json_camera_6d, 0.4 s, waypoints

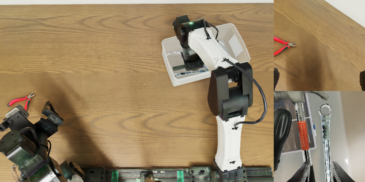R 233 -102 938, 32 32 89, 11 92 -37, 27. L -308 68 717, -29 -64 71, 83 -54 -14, 94. Camera 904, 0 -33 -95
{"right": {"position": [0.233, -0.102, 0.938], "rotation": [0.940, -0.219, -0.262, 0.110, 0.921, -0.374], "gripper": 0.027}, "left": {"position": [-0.308, 0.068, 0.717], "rotation": [-0.473, -0.550, -0.689, 0.831, -0.537, -0.142], "gripper": 0.094}}

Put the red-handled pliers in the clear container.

{"right": {"position": [0.241, -0.129, 0.859], "rotation": [0.969, -0.130, -0.212, 0.069, 0.960, -0.272], "gripper": 0.028}, "left": {"position": [-0.349, 0.058, 0.746], "rotation": [-0.216, -0.827, -0.519, 0.946, -0.309, 0.100], "gripper": 0.094}}
